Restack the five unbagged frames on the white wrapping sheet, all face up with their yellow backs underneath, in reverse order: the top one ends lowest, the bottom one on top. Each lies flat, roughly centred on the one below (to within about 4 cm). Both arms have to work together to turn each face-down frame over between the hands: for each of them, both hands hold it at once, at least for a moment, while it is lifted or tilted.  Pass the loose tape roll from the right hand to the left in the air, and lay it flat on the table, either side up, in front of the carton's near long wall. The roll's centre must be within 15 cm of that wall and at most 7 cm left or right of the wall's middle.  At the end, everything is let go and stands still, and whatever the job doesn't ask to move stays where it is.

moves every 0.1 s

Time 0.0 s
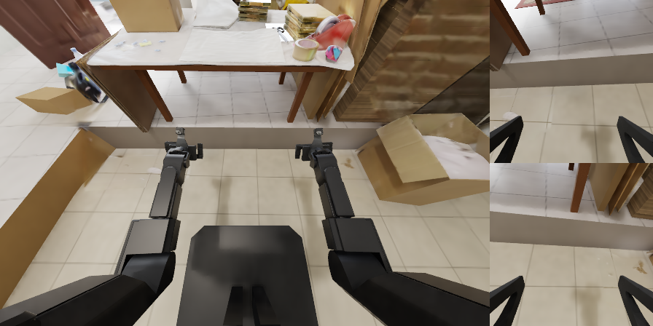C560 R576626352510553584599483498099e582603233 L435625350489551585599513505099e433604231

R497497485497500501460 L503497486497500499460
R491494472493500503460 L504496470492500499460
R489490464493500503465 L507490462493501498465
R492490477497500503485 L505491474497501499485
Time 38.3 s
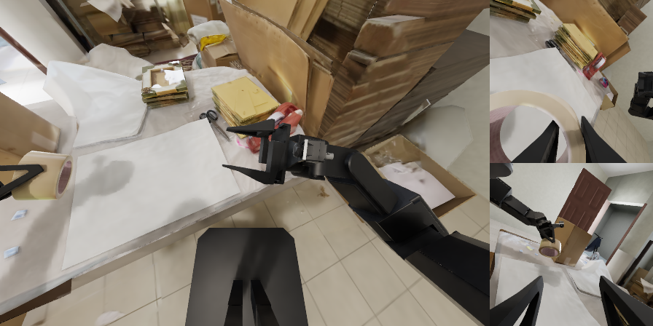C559 R493546287403477498510449586059e606586263 L401561283566532568568436464022e381532177

R505498502511503496500 L464510504496497512490
R507498503512504496500 L455511505495495513490
R505497502508503498500 L468506504497496508490
R505497500508502497500 L469506505497497509490
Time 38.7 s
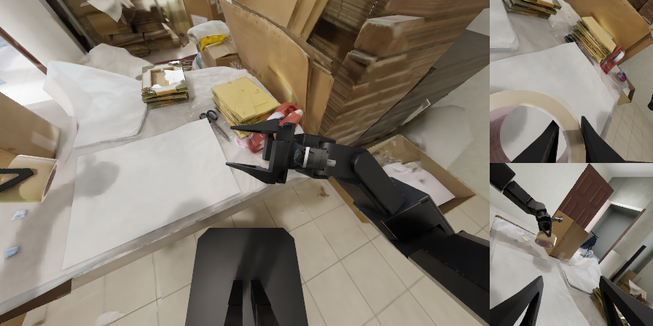C559 R494547288402482500511439578059e608585264 L390565283559543568576444469022e380531178

R505498502511503496500 L464509504496497512490
R507497503512504496500 L455509505495495512490e494499510
R505497501507503497500 L468504505497496508490e496500507
R505497500508502497500 L468502506499496508490
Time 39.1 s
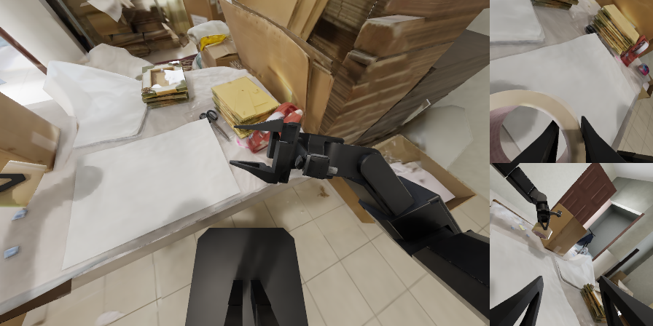C559 R496547289401486502511429570059e610583264 L379571282551554567584451475022e379531180

R505498502511503496500 L463506505498497511490
R507497504512504496500 L454507506497495512490
R505497501508502498500 L468501506498496508490
R505497500508502497500 L469501506498497508490
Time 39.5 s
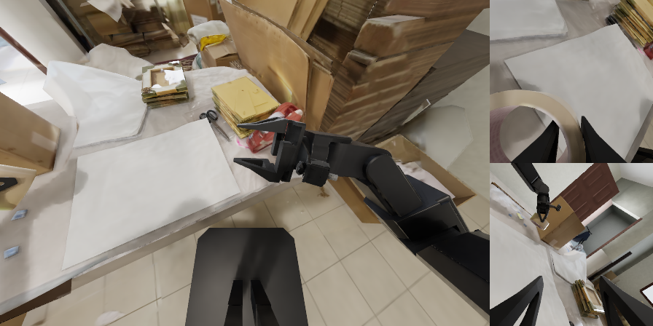C559 R497547290401490505511421560059e612581264 L369575281542563566590461479022e378530182

R505498502511504496500 L464506505498497511490
R507497502512504495500 L455509505497495512490
R504497501507502497500 L470504504498496506490
R504497501508502497500 L471505504497497506490
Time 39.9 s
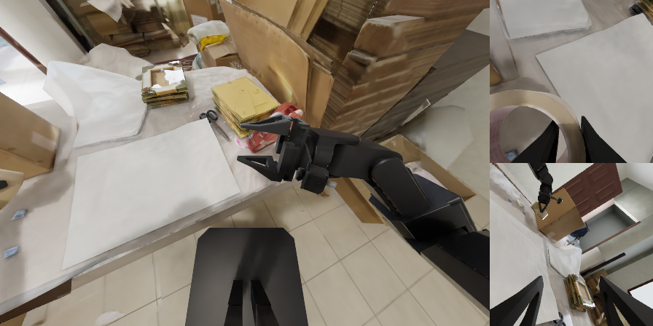C559 R499547291401494508509413549059e614580264 L357579281532569565594471484022e377530185

R505498503511503496500 L466510503497497510490
R507497502513504496500 L457513503496496512490e494502516
R505497501508503498500 L472505502498497506490
R504497499507502498500 L471505503498496506490
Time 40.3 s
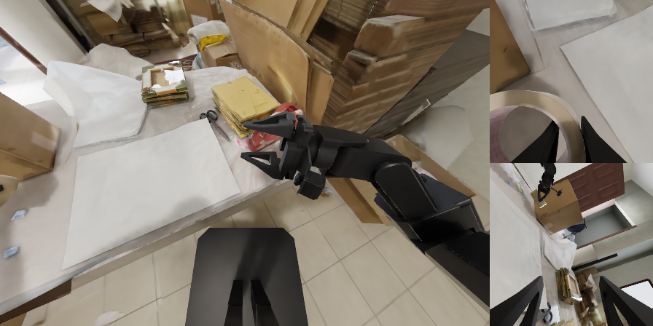C559 R500548292401497513507407537059e615578264 L347584280522574563597482487022e375532189

R505499501510503496500 L466509502496497509490
R506499501511503495500 L458512501495496510490
R504497500507502497500 L471505502497496507490
R502496499503500499500 L472508501498496506490
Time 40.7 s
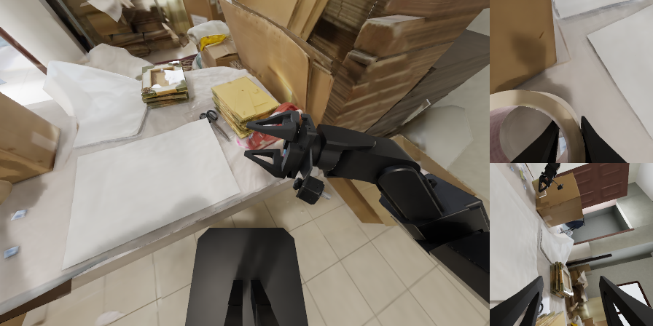C559 R502548293401500516504404527059e617577264 L337589279513579560599491490022e373531193

R501497499 L471512501498498508490
R501498500 L468513499496496507490
R501498500 L478511501497497505490
R501498500 L487511503498498503490
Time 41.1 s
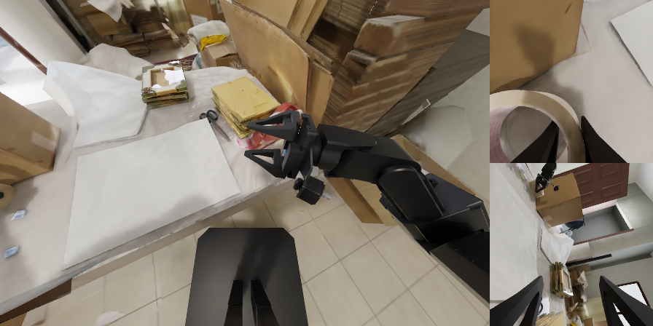C559 R502548293401500516504404526059e617577264 L330596279506581559600497493022e372532197

R501498500 L491510502
L490506501
L491503502
L491501503
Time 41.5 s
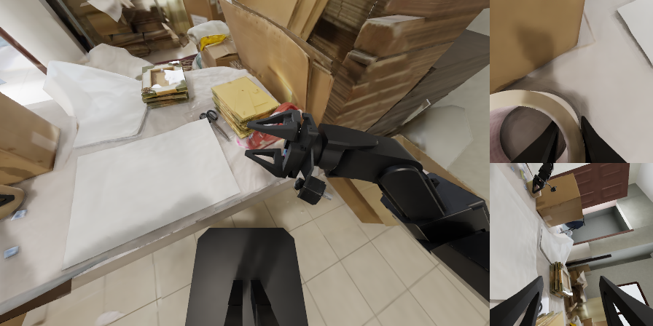C559 R502548292401500516504404526059e617576264 L330601278506581558600497493022e372533199

L492501503
L491502502
L492504500
L492506497
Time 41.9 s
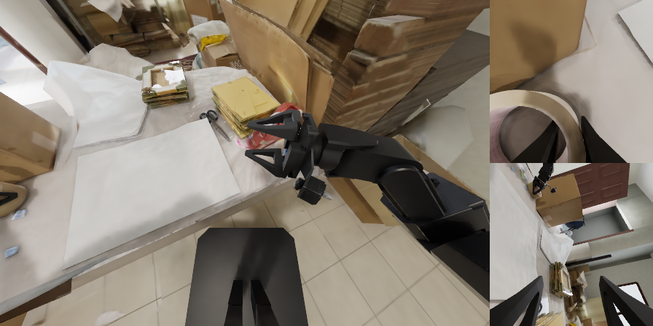C559 R502547292401500516504403526059e617576264 L330601280506580559600498492022e371533200

L492505496498499502527
L492504495498499501527
R500500500 L500500500500500500523 B500500500
L500500500500500500505
